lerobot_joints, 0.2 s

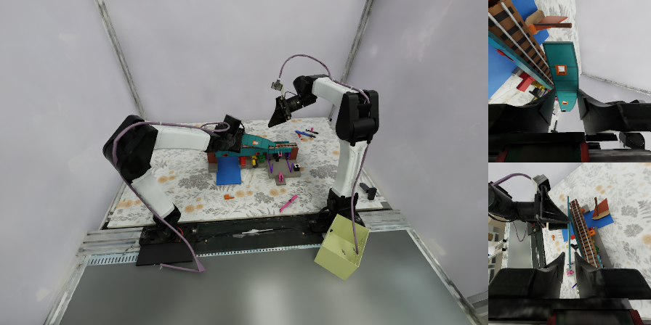R joints 9 106 98 -61 -63 -38, 349 -98 237, 2 91 -42, 88 -21 -43, 20. L joints -47 84 51 -2 -29 -103, 335 27 174, 85 -18 -50, 46 -22 86, 49. Camera -381 67 707, 73 -6 -69, -8 -100 0
{"right_j1.pos": 9.2, "right_j2.pos": 106.2, "right_j3.pos": 98.0, "right_j4.pos": -61.2, "right_j5.pos": -62.8, "right_j6.pos": -38.4, "right_grip.pos": 23, "left_j1.pos": -47.0, "left_j2.pos": 83.9, "left_j3.pos": 51.0, "left_j4.pos": -2.3, "left_j5.pos": -29.3, "left_j6.pos": -102.8, "left_grip.pos": 56}

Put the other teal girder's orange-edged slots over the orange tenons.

{"right_j1.pos": 9.2, "right_j2.pos": 106.2, "right_j3.pos": 98.0, "right_j4.pos": -61.2, "right_j5.pos": -62.8, "right_j6.pos": -38.4, "right_grip.pos": 24, "left_j1.pos": -47.3, "left_j2.pos": 84.5, "left_j3.pos": 52.4, "left_j4.pos": 1.8, "left_j5.pos": -29.8, "left_j6.pos": -103.4, "left_grip.pos": 7}
